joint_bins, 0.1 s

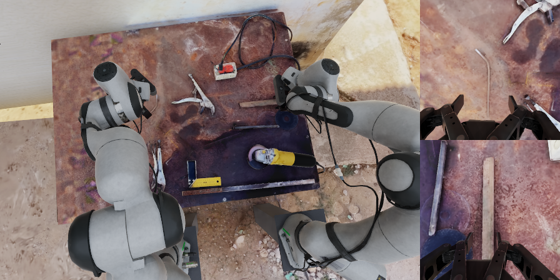R joints -40 36 36 -117 -12 145 -88, 591 -289 20, 0 25 -97, 100 -2 0, 51. L joints -25 24 31 -113 -16 132 64, 608 335 115, -1 0 -100, -77 -64 0, 88. Camera 274 74 1086, 16 -2 -99, -13 -99 0

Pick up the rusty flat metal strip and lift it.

128 129 128 128 127 128 128 144 128 128 128 128 128 128 128 254
